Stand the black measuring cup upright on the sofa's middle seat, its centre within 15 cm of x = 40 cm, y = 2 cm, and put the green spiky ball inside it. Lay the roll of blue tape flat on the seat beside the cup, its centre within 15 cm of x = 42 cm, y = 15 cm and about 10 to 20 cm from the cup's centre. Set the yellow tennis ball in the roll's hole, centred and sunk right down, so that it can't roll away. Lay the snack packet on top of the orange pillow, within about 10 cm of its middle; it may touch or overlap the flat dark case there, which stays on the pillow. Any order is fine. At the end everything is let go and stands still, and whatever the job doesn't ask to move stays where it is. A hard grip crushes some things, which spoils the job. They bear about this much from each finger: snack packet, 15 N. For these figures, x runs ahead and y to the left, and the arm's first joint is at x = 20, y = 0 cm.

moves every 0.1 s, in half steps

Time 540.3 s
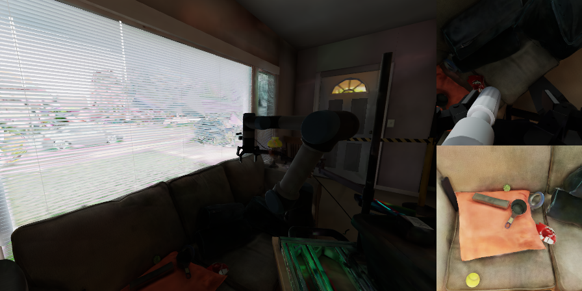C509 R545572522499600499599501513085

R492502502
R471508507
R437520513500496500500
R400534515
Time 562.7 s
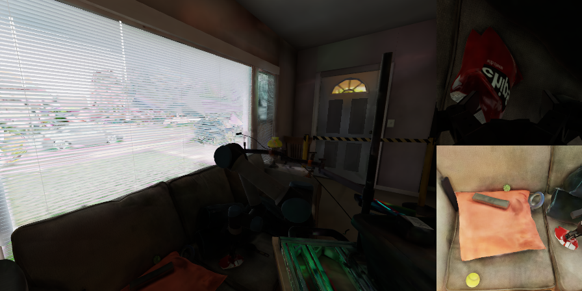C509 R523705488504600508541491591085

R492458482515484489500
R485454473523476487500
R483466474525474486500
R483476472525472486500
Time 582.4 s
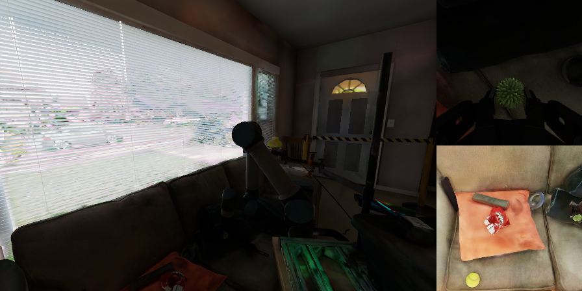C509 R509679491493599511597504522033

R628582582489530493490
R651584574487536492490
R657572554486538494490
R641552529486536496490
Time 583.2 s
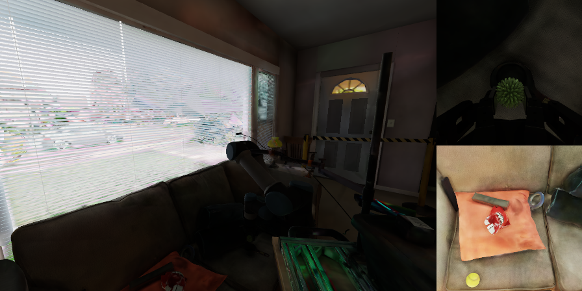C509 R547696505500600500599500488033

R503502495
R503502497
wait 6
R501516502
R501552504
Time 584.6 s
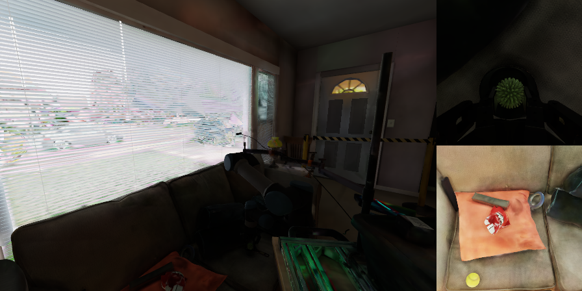C509 R548709505500600500599500489033

R499500504
R499500504
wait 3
R499498503500500500514
R498496501500500500511
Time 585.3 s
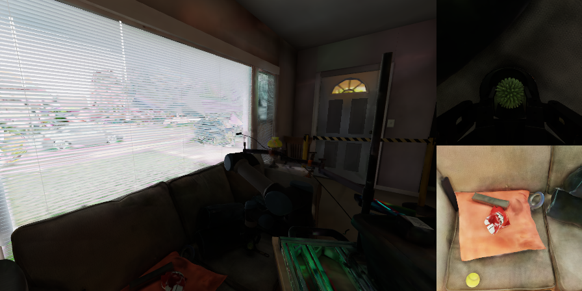C509 R548709505500600500599500488036

R494456500502500499511
R489416499502500499506
R467392496503504495500
R450400493505506490500
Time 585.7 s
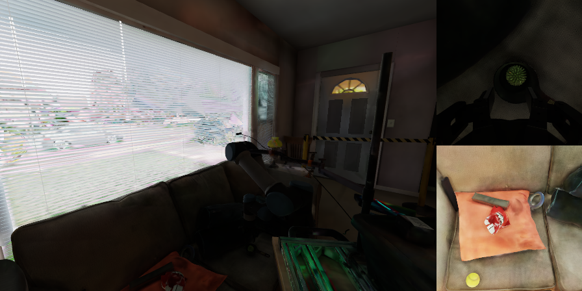C509 R545696504502600500599498487044

R431406488508508487500
R427408489508508487500
R423410488508510487500
R421410489508510487500
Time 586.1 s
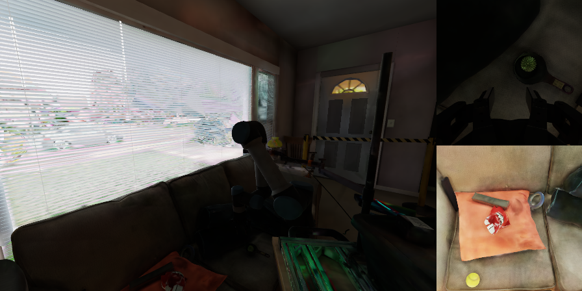C509 R532679502512599505598490481044

R422410487508508487500
R422410487508508487500
R422410487508508487500
R422410487508510487500
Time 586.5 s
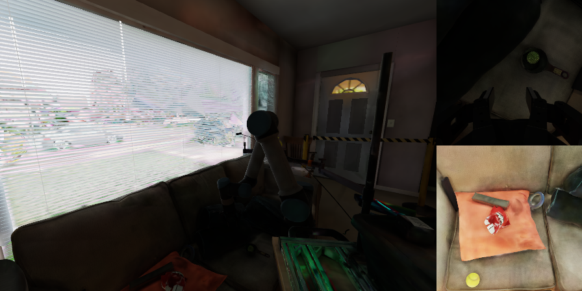C509 R518663500521597508595482475044

R451442492506506494500
R478474496
hold
hold
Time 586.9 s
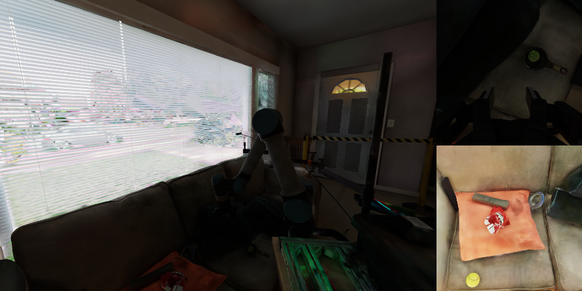C509 R514658499523597510594481473044

hold
R490500501
R464508505499500498500
R425522509499502496500
R389538507501502496500
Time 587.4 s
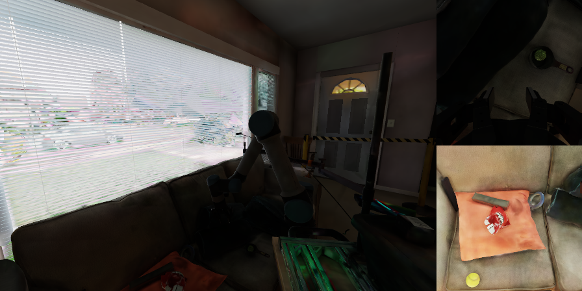C509 R505661500524597510594480472044

R364554501503504495500
R348568491502504493500
R342582478501504491500
R347592466502504493500
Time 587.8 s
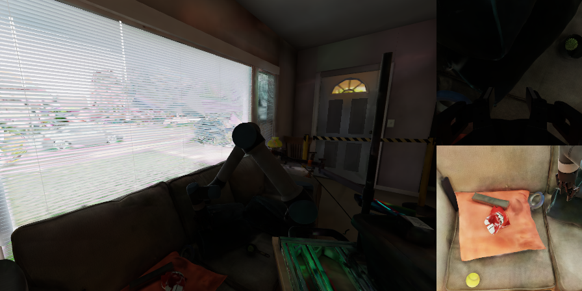C509 R477673499528595511592476470044

R360596456504504492500
R380594452504504492500
R403586451504504492500
R430572457503502495500
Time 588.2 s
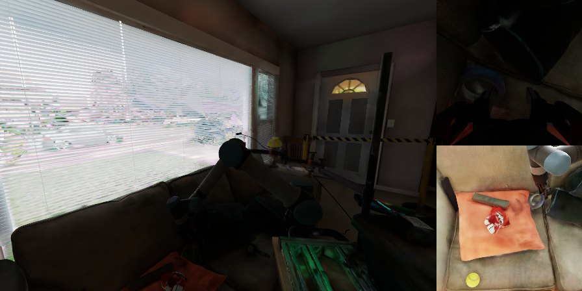C509 R455689490532594512591474467044

R459548471
R485524486
R500508494
R503504497
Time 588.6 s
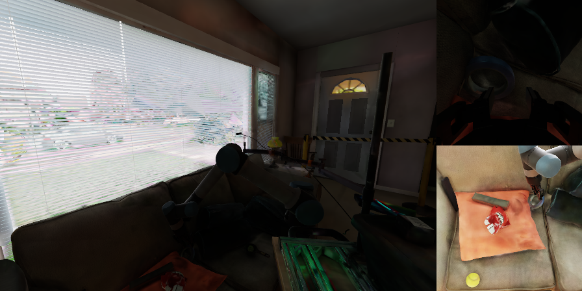C509 R451693488532594513590473467044

R503504497
R503504497
R503504497
R501504497
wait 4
R510528505
R528580514494498502500
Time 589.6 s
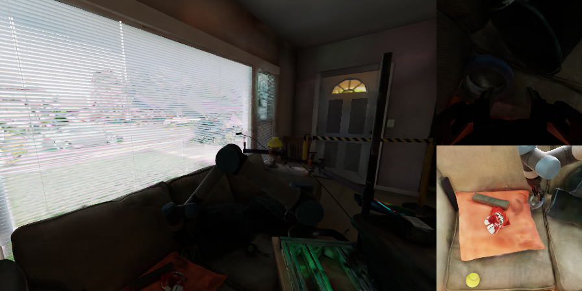C509 R452696488532594512590473467044

R537600518492496502500
R525566513494498502500
R508520506
hold
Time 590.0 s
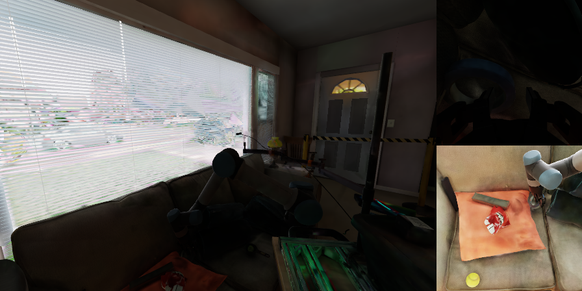C509 R456706490531594510591473469044

hold
hold
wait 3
R500500500500500500460
R500500500500500500460
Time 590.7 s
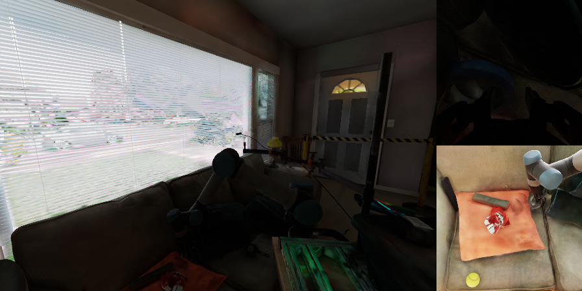C509 R456707490531594510591473469035

R500500500500500500460
R500500500500500500473
R500500500500500500483
R500500500500500500483
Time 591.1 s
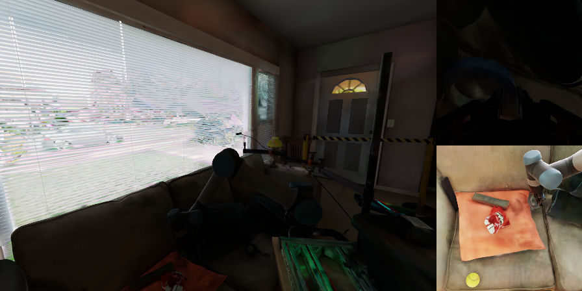C509 R456707490531594510591473469017

R500500500500500500483
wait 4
R524470482499500503490
R548442466
R564418457488500510490
R561416462481502514490
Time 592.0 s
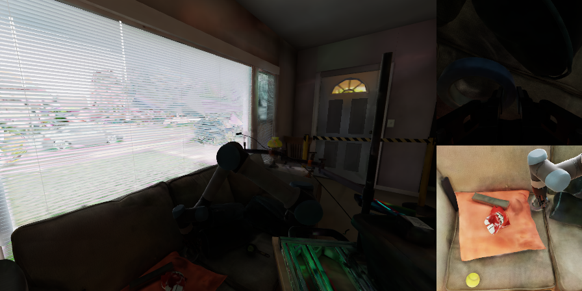C509 R465697484528596506592474470017

R561412466473502521490
R561410468474502523490
R562410470472502524490
R562410470472502524490
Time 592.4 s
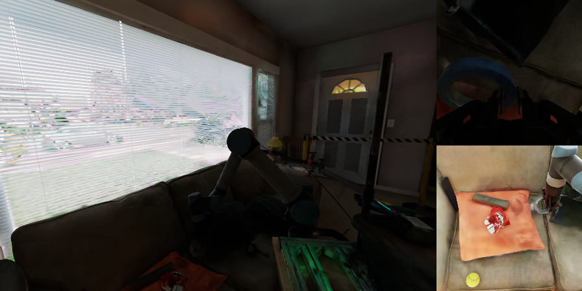C509 R477682478515598488594482472017

R562410470470502524490
R562408470470502526490
R536440482482502516490
R513472494494502506490
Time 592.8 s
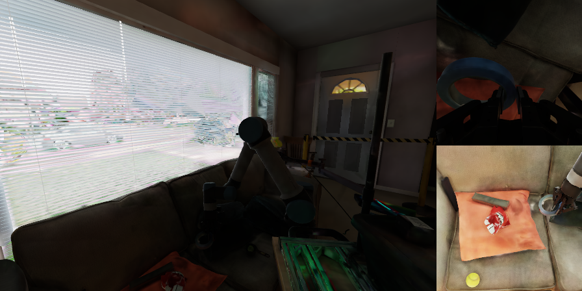C509 R487669473503596472596489473017

R496496501
R498496501
R497496499
R497496499
R498496501
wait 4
R514512504499500503490
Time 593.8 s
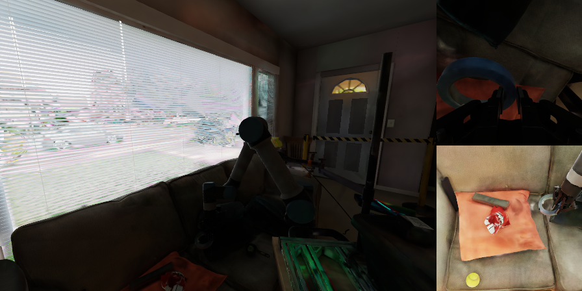C509 R487669474503596473596489473017

R552542511495500504490
R597572514491500505490
R626584509489500504490
R623570497489500505490
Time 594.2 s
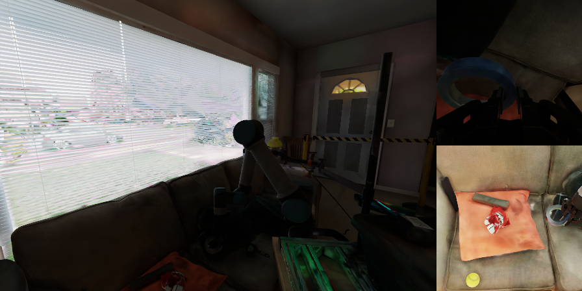C509 R503680476500595468596491473017

R590544493492500502490
R544520493
R514506498
R506504498
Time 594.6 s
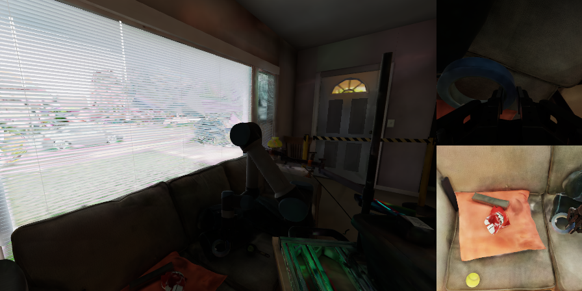C509 R511684475499594466596491474017

R506504498
R505504496
R505504496
R504502499
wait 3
R508512504
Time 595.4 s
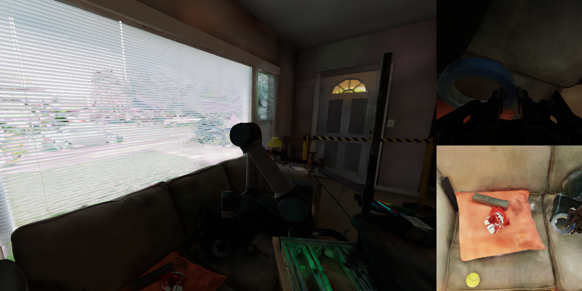C509 R511684475499594465596491474017

R530542516496500501490
R561580527494500502490
R589606529492500502490
R606612517491500505490
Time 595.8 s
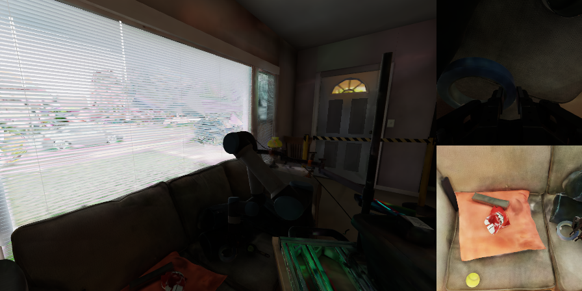C509 R523699479498593462596492474017

R611602501489500505490
R604584484489500505490
R581558479493500504490
R553534481
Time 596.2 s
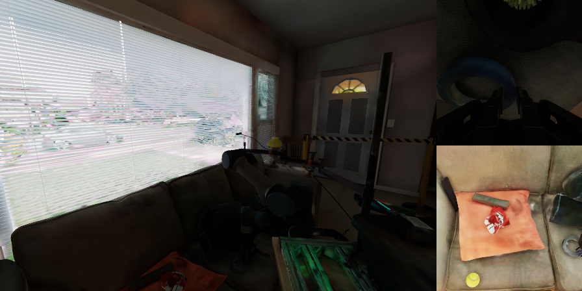C509 R540713477495590457596493474017

R522512491
R505504496
hold
hold
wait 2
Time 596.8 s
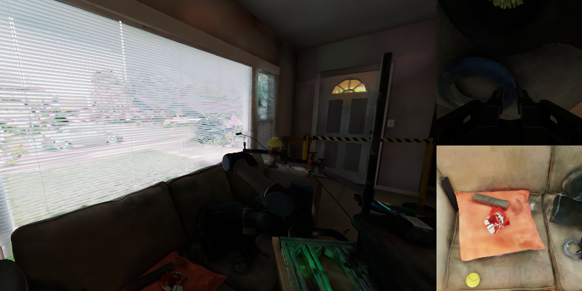C509 R542714476495590457596493474017

R500498500499500503540
R498496501499500503540
R495460491503496501540
R491424484504492501540
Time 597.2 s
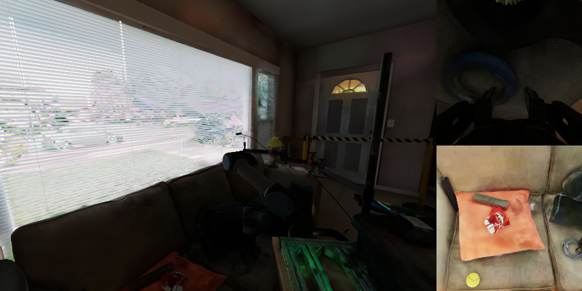C509 R542710475495590457597494476046

R480404464511482503540
R472412452514474506534
R466416437519470507522
R466418439519470509510
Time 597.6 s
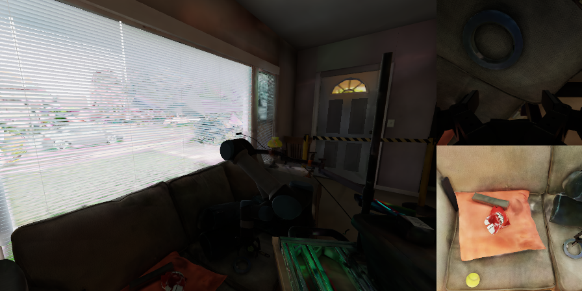C509 R537694466498594465600499491085

R466418437521470508500
R466418437519468507500
R466416437519468507500
R464416438519468507500
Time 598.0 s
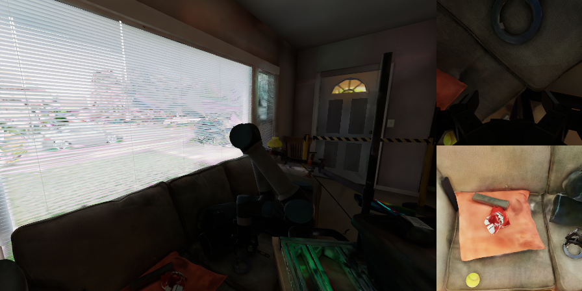C509 R531679454499597476599503512085

R464418438521470508500
R462418439521470508500
R475448462513480507500
R487476485505492503500
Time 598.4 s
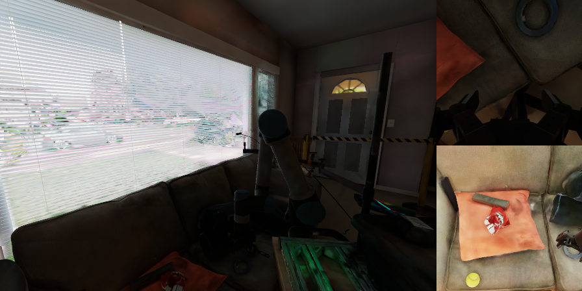C509 R526667445499599487596505528085

hold
hold
hold
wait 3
R494502500
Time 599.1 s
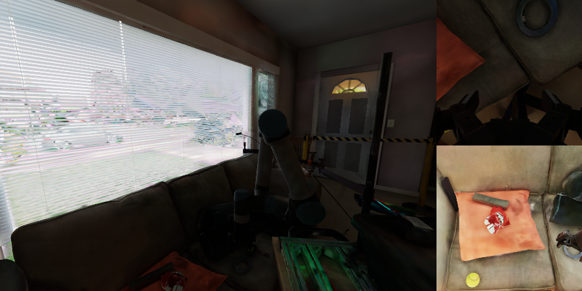C509 R525667445499599487596505527085

R475506495502496499500
R452516486504492499500
R427526473508488498500
R409536457510486499500
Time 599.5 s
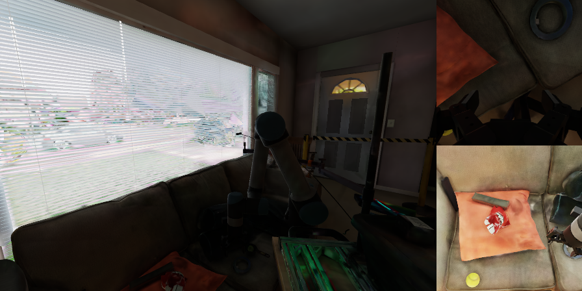C509 R515670442499599490594504533085

R394544437512482498500
R386552416512480498500
R382560392513480500500
R385564368513478502500
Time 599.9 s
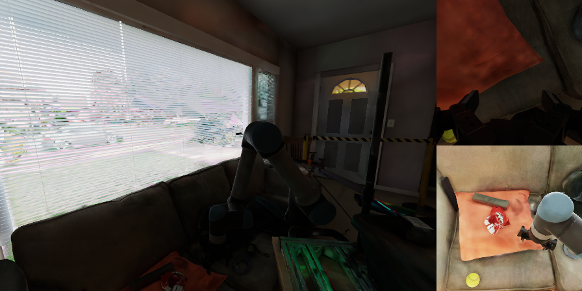C509 R493679426499600498590501544085

R395568346513478502500
R411570329514476504500
R430574316514478504500
R452572312513478507500
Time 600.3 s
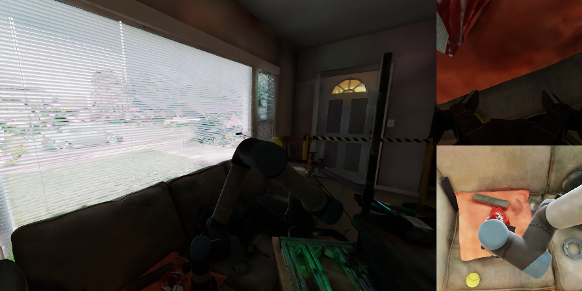C509 R476691394496600506582500557085

R471568314512480505500
R490564327511482507500
R504558346508484506500
R513550372506488506500
